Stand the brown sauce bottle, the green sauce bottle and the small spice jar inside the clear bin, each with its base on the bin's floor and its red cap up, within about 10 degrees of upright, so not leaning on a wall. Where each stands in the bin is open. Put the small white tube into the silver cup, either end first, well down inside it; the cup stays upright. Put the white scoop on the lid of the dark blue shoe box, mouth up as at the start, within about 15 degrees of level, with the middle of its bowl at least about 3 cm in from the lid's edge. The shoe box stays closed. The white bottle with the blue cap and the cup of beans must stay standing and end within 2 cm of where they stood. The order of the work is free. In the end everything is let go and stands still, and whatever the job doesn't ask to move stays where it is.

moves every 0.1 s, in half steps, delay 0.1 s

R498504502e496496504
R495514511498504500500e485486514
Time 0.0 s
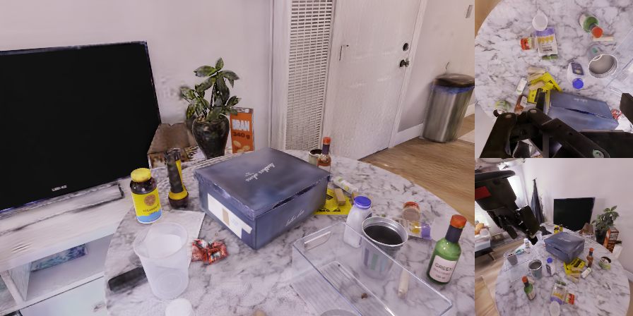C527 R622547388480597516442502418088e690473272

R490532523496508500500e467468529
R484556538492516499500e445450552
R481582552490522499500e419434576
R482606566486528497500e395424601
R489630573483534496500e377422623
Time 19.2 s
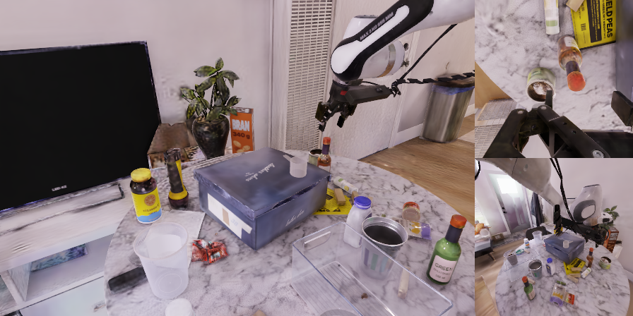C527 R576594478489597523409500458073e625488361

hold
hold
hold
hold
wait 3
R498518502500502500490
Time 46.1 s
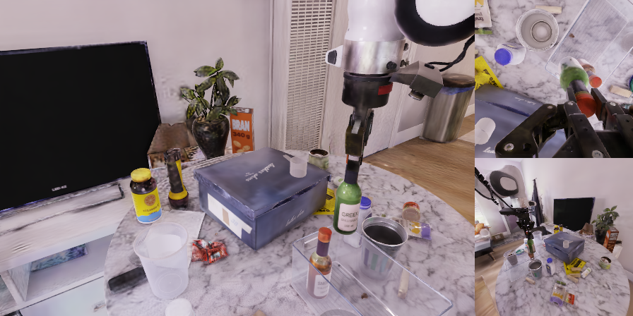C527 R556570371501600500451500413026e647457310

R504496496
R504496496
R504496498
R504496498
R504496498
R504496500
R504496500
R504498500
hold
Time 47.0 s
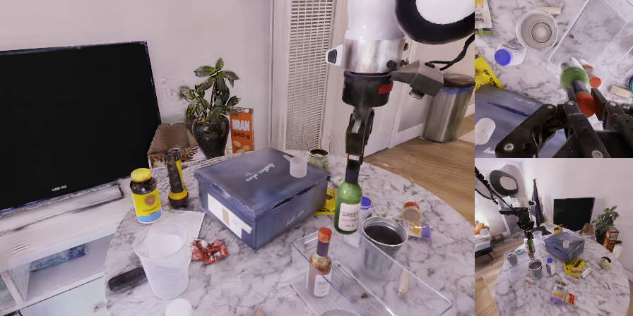C527 R556570371502600500451500413026e647457310

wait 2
R504502500
R504502500
R502528500
R502554500
R500576500
R494592505
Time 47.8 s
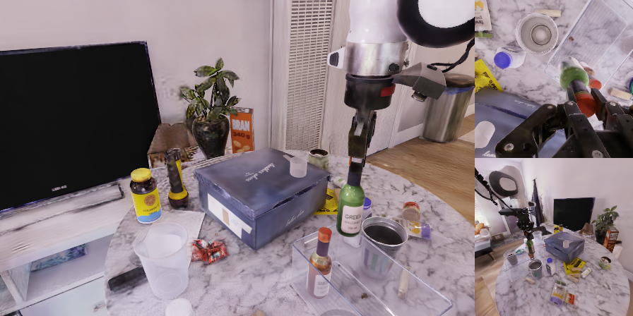C527 R558573370502600499451500413026e646458310

R491600507
R487602509
R487602511
R487600511
R487600511
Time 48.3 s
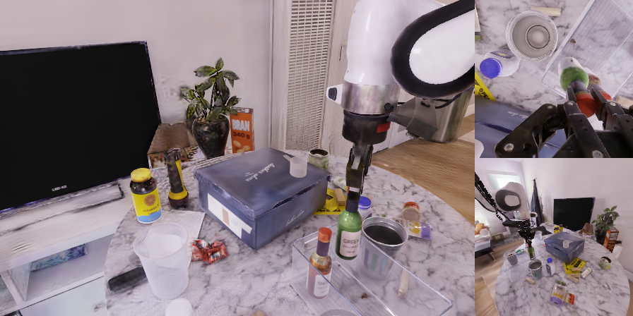C527 R558589369502600498451499413026e640459315

R489600511
R491588513
R491576513
R491560513
R491546513
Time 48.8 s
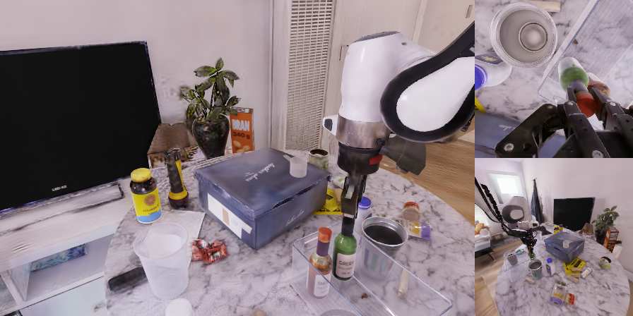C527 R557603369502600497450499413026e633462321

R493534513
R493528513506498501490
R493522513506498501490
R493518513504498502490
R495516513504496502531
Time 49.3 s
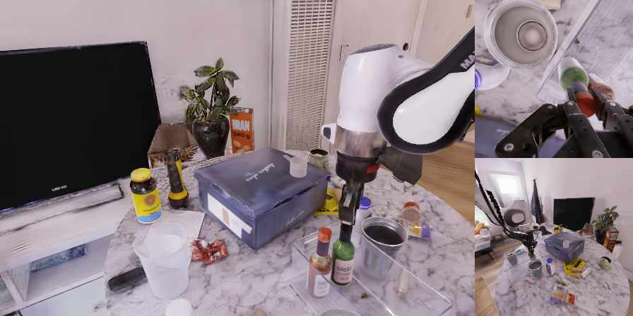C527 R557606369502600497450499414026e630463323

R495514513504496502531
R495514511504496502531
R495514511504496500521
R499480510504496500512
R501444508
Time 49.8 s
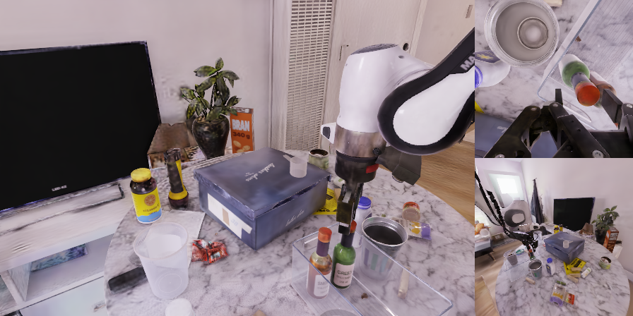C527 R556605370501600499451500413056e632462322

R505408510495512494520
R515380507491524489521
R514400503491522491517
R510432495491516495508
R507470487492508497500
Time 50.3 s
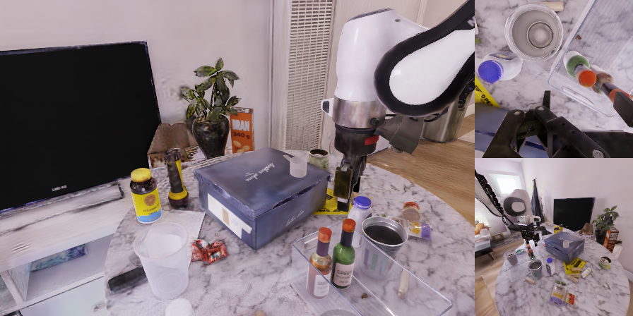C527 R557591374504600498444501417077e636460319

R506492483492506497500
R504498483494504497500
R503498486494504499500
R499496488494504499500
R497496492
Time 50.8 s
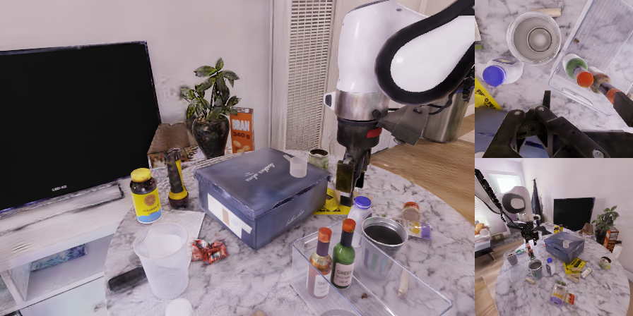C527 R558590372505600495442499419077e637460318

R497496494
R496496498
hold
hold
hold
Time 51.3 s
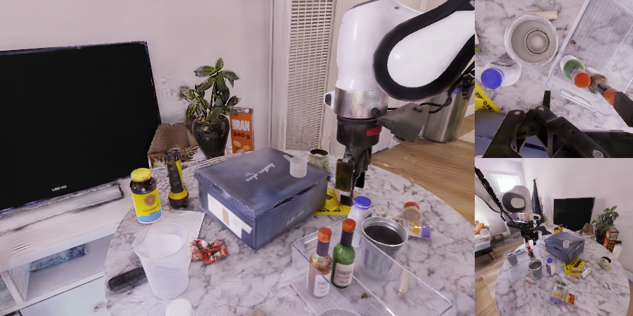C527 R558589371505600494441498419077e637460318

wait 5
R500502504e498500502
R501504514498504498500e491504509
R501506530496510496500e482508522
R501510550491516493500e470516539
R501516574487524489500e456524559
R503526594485532487500e443536578
R503534610481536486500e437548597
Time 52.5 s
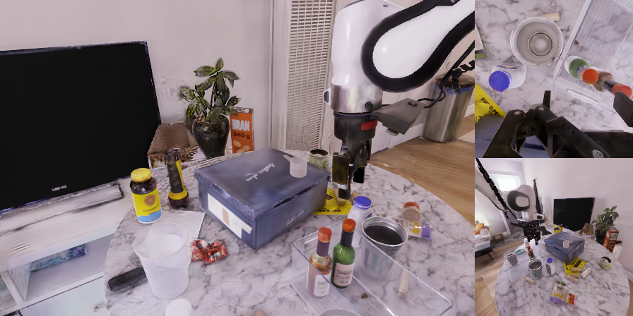C527 R559589379508599489434497425077e634462324

R508542620476542484500e435560613
R515548631472544483500e436574627
R524554638470548481500e443588638
R536560643468550481500e454604647
R549566646464552481500e467618654
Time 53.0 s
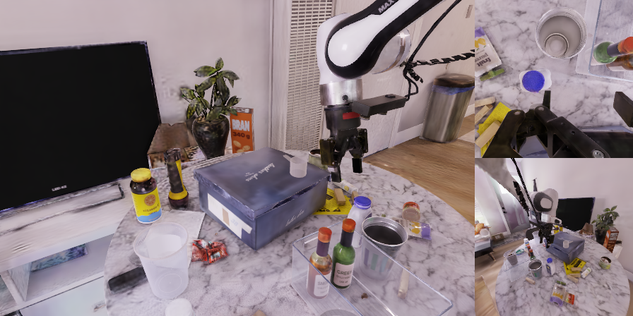C527 R566595400513594470416494447077e627473342

R560570643462554484500e483632654
R574574639462556486500e499644653
R587576632460554486500e517656647
R598578621461554488500e534666637
R607578610461552490500e547674626
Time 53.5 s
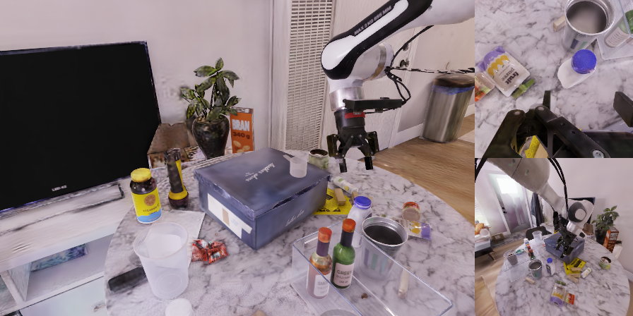C527 R586606425505581441402493483077e630496368

R614576595461550490500e559678611
R618574581463548492500e568680594
R619570565465546493500e574678577
R616566551467542495500e576674559
R612560535470540497500e575668543
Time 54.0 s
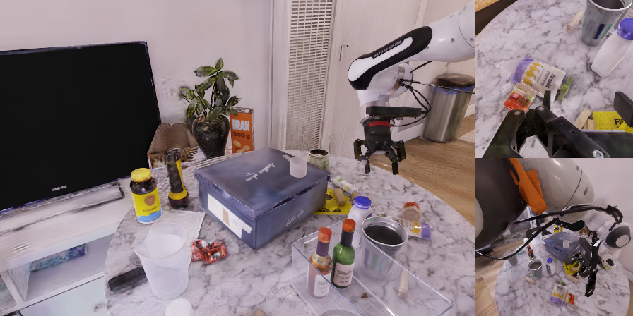C527 R609615435490566425401495509077e641518382

R603556524472536497500e569660529
R594550515476532496500e562648518
R581546508480526496500e553636507
R565540504483522496500e542618500
R549532503487516495500e530598497
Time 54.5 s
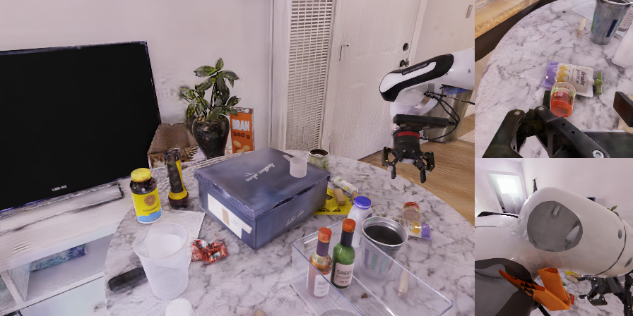C527 R629622436475552418404497528077e653537386

R528526503493512495500e518576496
R513522507497508494500e508554495
R505518506499504492500e500538496
R501514506499502492500
R500514504499502492500
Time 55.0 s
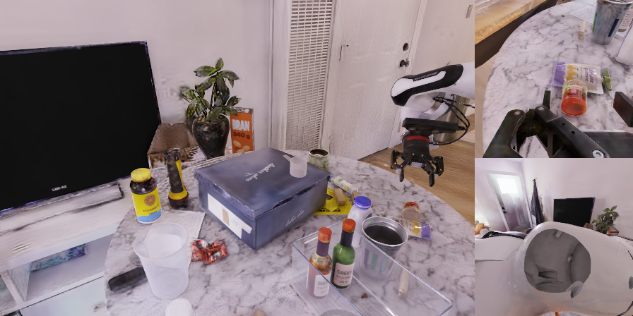C527 R632623436471548418405497532077e657546386

R502518504501502492500e496520498
R504520504501502490500e498512498
R504518502501502492500
R504514504501500494500
R504510504e498502500
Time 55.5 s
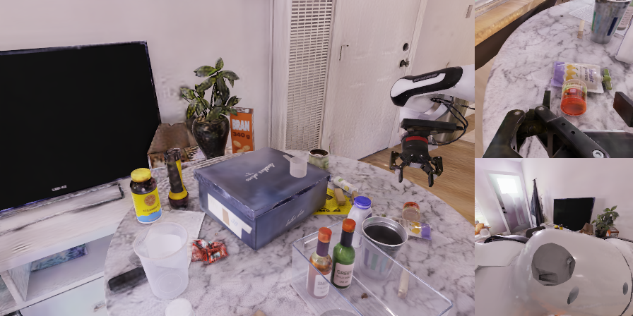C527 R632624436471549418406500533077e657548386

R504506504e498500500
hold
hold
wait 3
R497516492500506500500
R492532483500514500500
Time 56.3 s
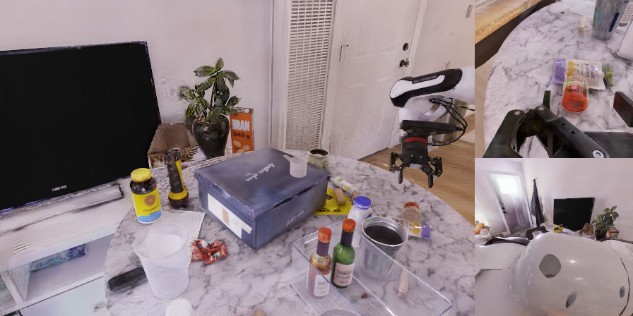C527 R632627437471551419406501534077e657548386

R487540469498518500500
R484534455494522503500
R483526447494518503500
R483520445494512503500
R481514446494506503500
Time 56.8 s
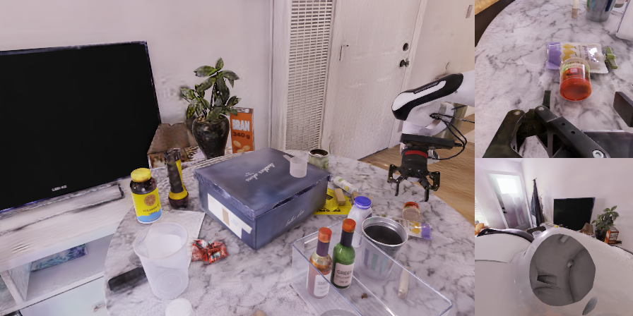C527 R630638434464552422409501542077e659542386

R479512448494504503500
R482506456
R482502462
R485494469
R486490475
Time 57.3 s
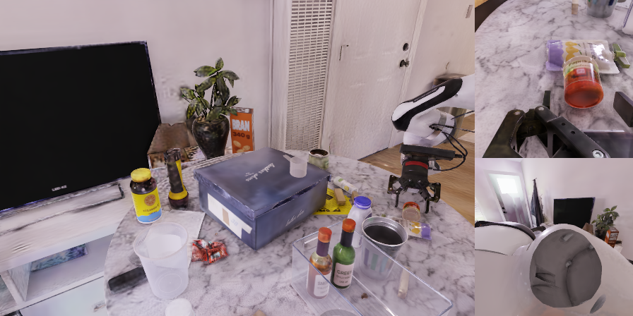C527 R629643428463550422410502544077e659539387

R488484479
R488482483
R490482483
R490482485
R490482485500500504460
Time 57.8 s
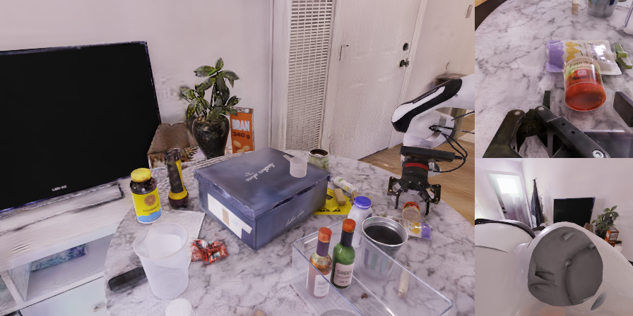C527 R628643428463551422410502544077e659537387

R492486483498498504460
R496492480498498502460
R498500480496498500460
R500506482496500500460
R501508490498500500460
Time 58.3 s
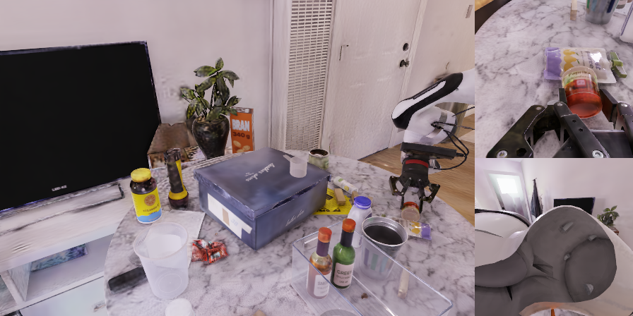C527 R627640426462550422410500543045e658533386

R502508496500500500460
R502508498500500500460
R500462498
R498418498
R493374491502500484490
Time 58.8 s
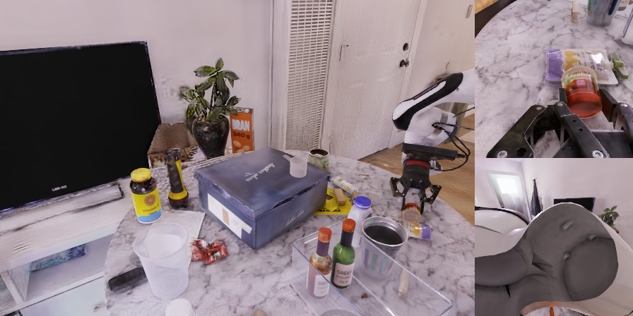C527 R627639425462550422410500543045e657528385

R489340487503500468490
R479326472503500451490
R472326457504498443490
R463342433506496439490
R462360417506496437490
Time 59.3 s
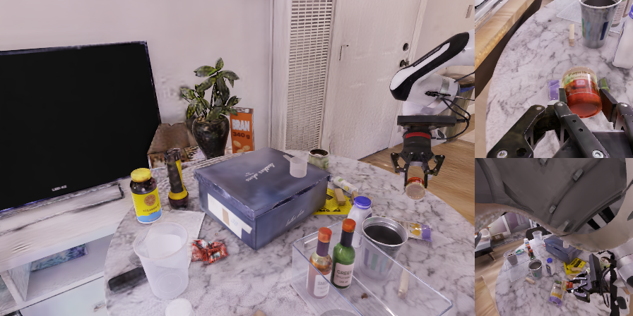C527 R621609422477559423413522544045e651504378

R477406432505496453490
R495448452505498469490
R512480477502500482490
R521498492501502488490
R520502502499502490490
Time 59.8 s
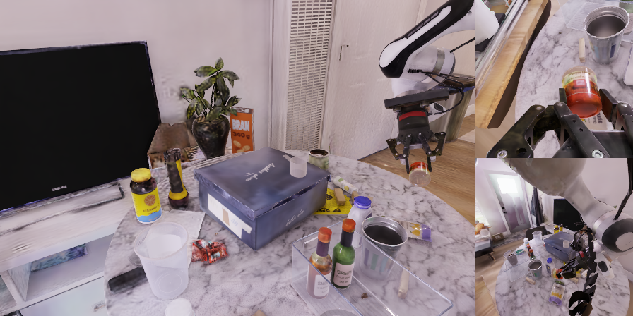C527 R618600414486563424416534543045e645489369

R513498507501500492490
R505494508
R499492508
R495492507
R495492507
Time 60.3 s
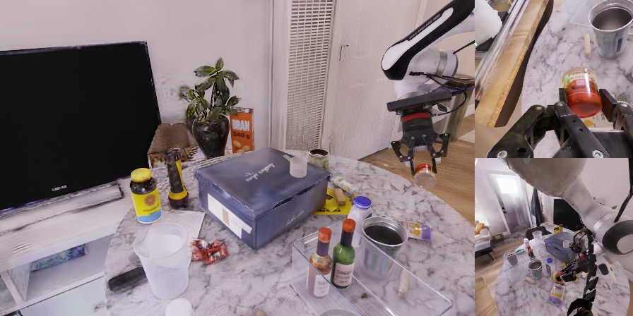C527 R620600414488564424417536543045e646489369

R497494506
R501498506
R502500502
R502500500
hold
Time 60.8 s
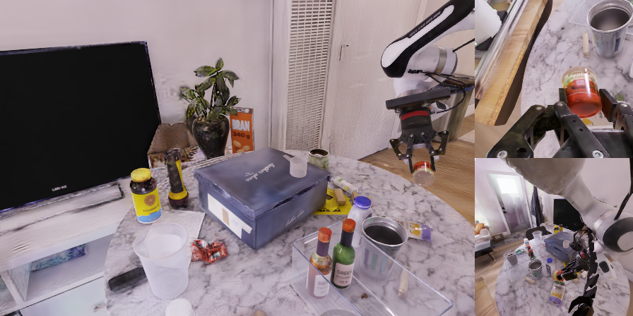C527 R619599415488565425418536544045e646489369

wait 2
R496500496e496504502
R489502493500498496490e494500499
R479502486501498490490e487494493
R464502477502498482490e479486486
R450502467507500473490e469476475
R438502458513498467490e462466464
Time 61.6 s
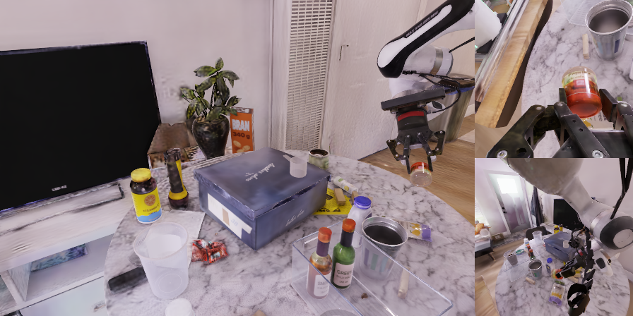C527 R615599413492565424420541543045e644488368

R430500445518498462490e459454450
R425498433522498460490e458444438
R424496423528500457490e459436426
R425496413534500454490e460432418
R426496405538500456490e463430409
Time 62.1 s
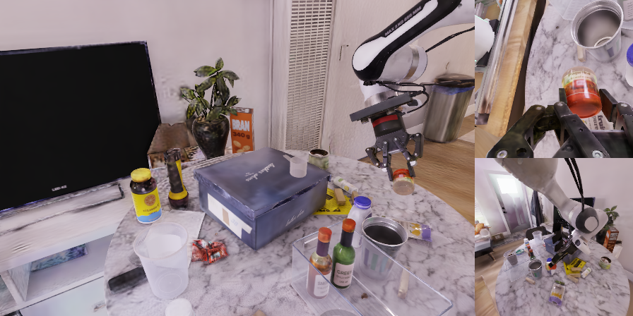C527 R599600404511573432432555548045e636483361

R428496399544502457490e468430403
R433496394548502461490e474430396
R439496389551502465490e481432391
R447494387555502470490e489434389
R453494386556504476490e499438386
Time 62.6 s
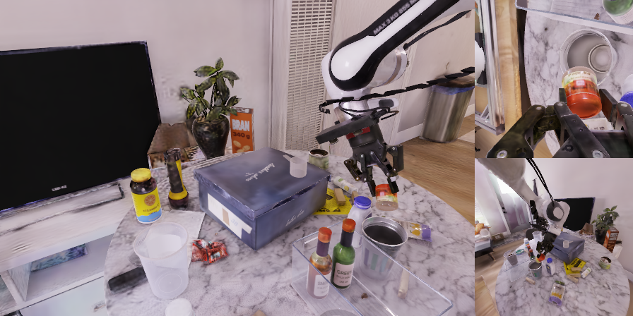C527 R581599386531583454446555564045e630474347

R461496385559504482490e507440385
R469496389557504488490e513444386
R475496392556504495490e521450389
R482496397554504501490e528454393
R488496403551504505490e532460398
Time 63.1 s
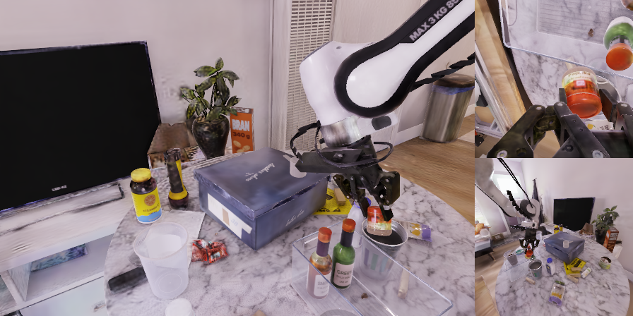C527 R570599365539591484452535580045e628466330

R497496410547504507490e537464404
R502498419541502510490e538470412
R505498429537502512490e541474422
R506498439531502513490e540478434
R509498453525502514490e539482444
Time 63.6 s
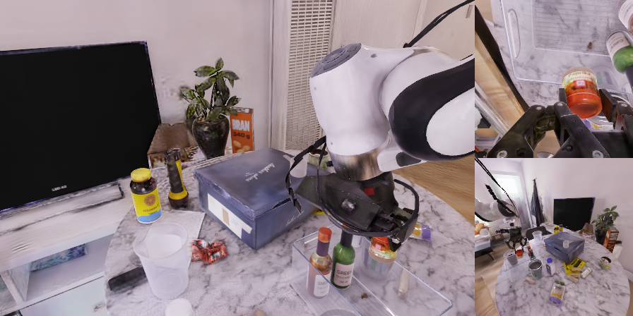C527 R566599348536593507453512587045e631462317

R511498467519502512490e534486454
R512498481513500511490e529488467
R511500491507500507490e522492476
R510500497505500506490
R508500501
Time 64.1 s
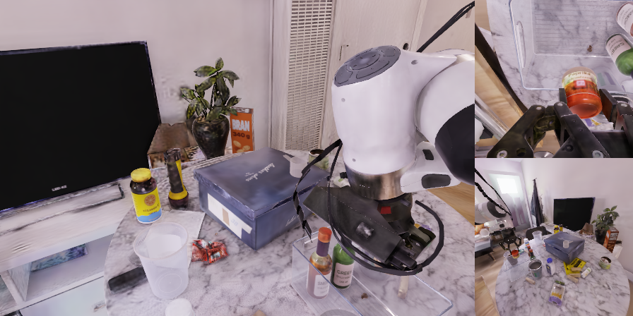C527 R567599344533593514453503588045e634460312

R508502503
R508502503
R508500501
R506500501
R504498500
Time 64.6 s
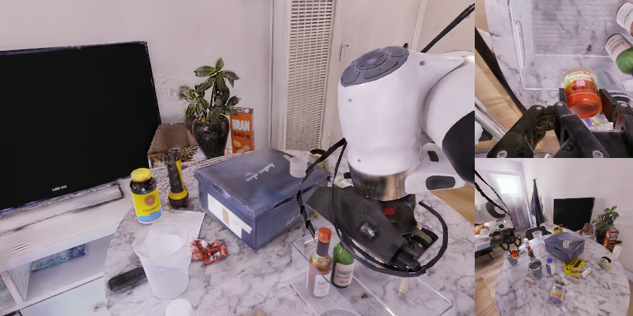C527 R568599344531594515453501588045e635460311

hold
hold
hold
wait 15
R494526503
R493548507498502500490
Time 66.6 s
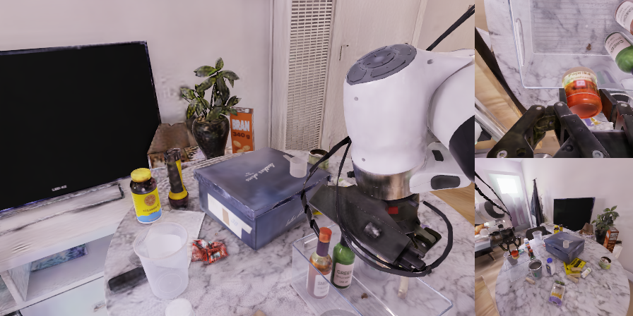C527 R568599344531594515453501588045e635460312

R493572507
R495586509
R497594508
R497596508502506500490
R495594509502506500490
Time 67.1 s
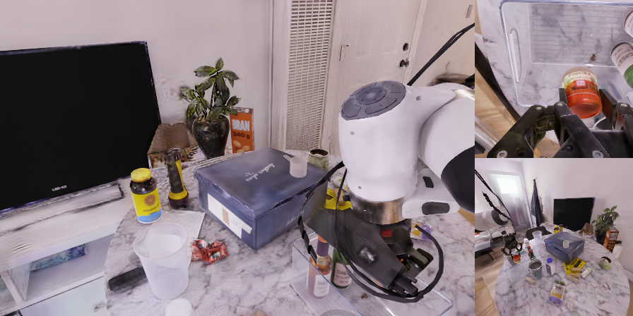C527 R568614344531594515451502587045e626464320

R493592509502506500490
R493592509
R491592507
R490582505e432546521
R490572505e436540504
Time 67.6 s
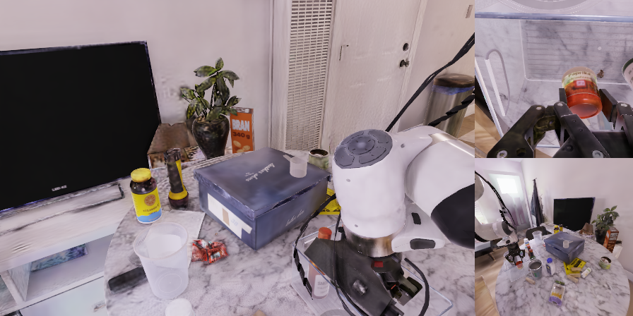C527 R568628344531594513452503588045e617470328

R490552505
R490538503506504501490
R492524505506504501490
R495516509506504501490e478508478
R495510511506502501490e484504477
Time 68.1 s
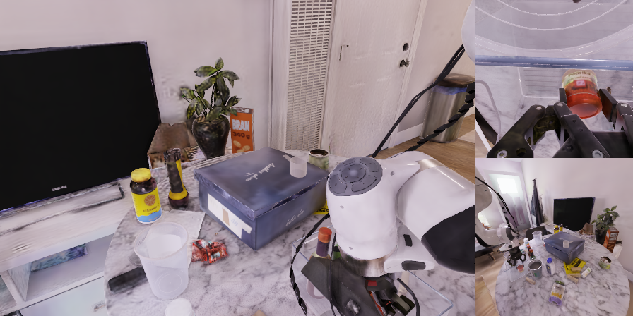C527 R568636344531594513453503588045e610475329

R497504506
R496502500502504502518
R496500500500504502518
R498500502500506502518
R500500500500504500511e494498484
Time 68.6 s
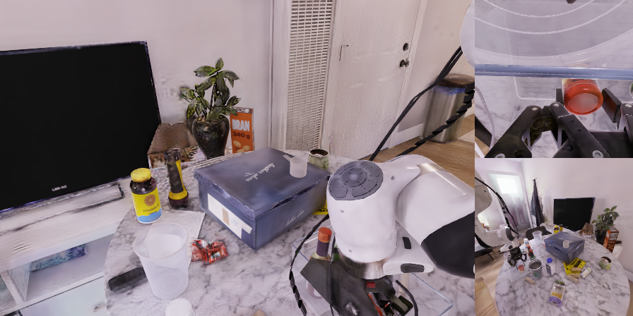C527 R567636345531594515453502588062e608475326

Re494498484
hold
R500450500
R500402504
R506354516
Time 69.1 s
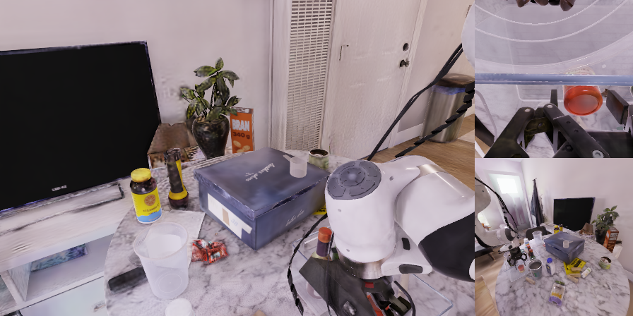C527 R565632345531594514454502589063e612472323

R512322519
R521358512
R532360517
R540362522
R542352536
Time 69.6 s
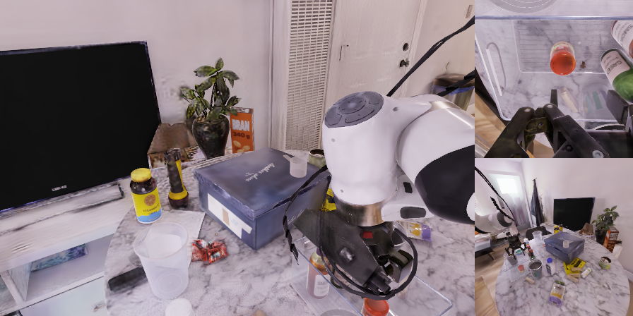C527 R564609348530594514454501589063e627463317

R539340548
R539338565
R536340577
R537354593
R536366605
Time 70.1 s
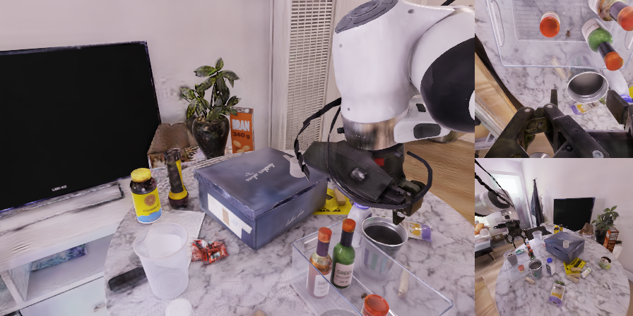C527 R567582360529594515453500588063e642458311

R532410575
R524448544
R519480514
R516492500499502494500
R516494500499502494500
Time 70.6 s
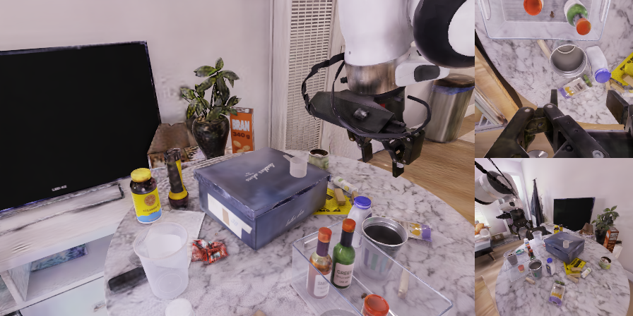C527 R569571370528595515453500588063e647457310

R516494500499502494500
R512494501
R508494501
R504494504
R502496504
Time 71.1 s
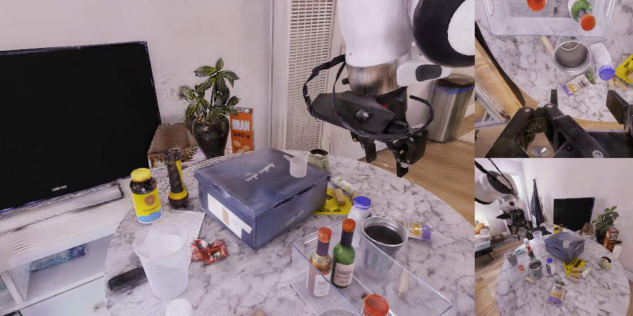C527 R571571369531594514454502589063e647457310

R500496502
hold
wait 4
R498502504498502500500e496500504
R492510519494514505500e481504516
R480524540489530507500e459508536
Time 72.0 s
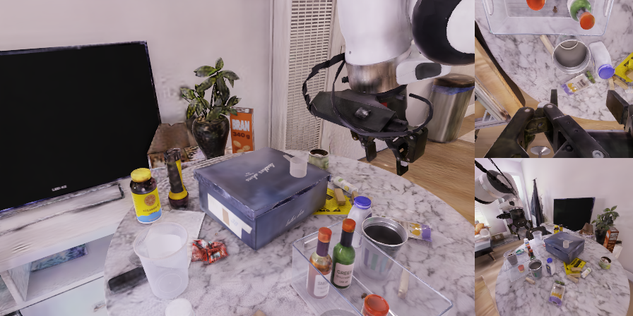C527 R571570370531594514455502589063e646458311

R469542571483550512500e430518563
R457564611479570514500e399532592
R453588651479588516500e373548617
R455608691481600516500e357570635
R466626728489610513500e350592647
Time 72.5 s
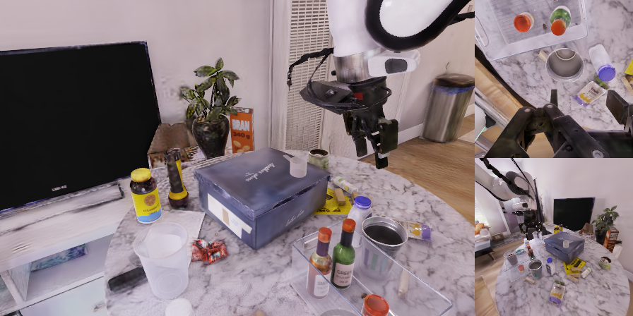C527 R568577387521597490493512599063e636462321

R473602677494580505500e380580612
R489608696502580502500e387596614
R503610715508586501500e393614613
R527614751514596501500e395634619
R528592698514572497500e419612592
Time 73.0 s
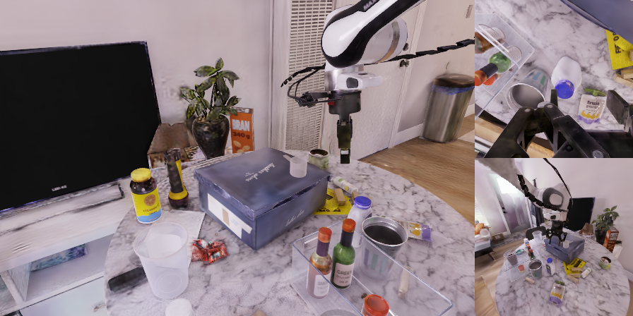C527 R570593423504598479547517587063e620476341

R544594705520568494500e427624592
R546592702523566494500e434634585
R551588712527566493500e440644582
R558584705529558491500e450648579
R554576680527548489500e460642568
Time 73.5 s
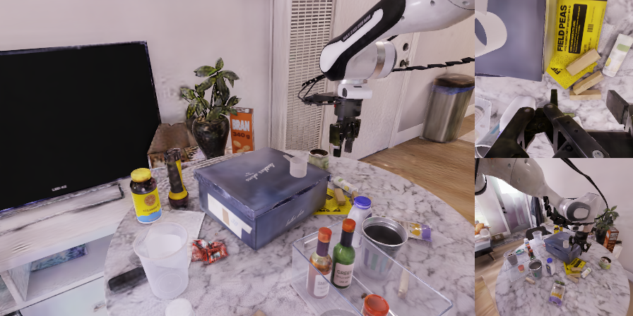C527 R582607457496599488578510562063e610494356

R536564643525536489500e469622553
R516546603521524490500e475594535
R500530566515514490500e482564520
R492516543511510493500
R493508531509508493500
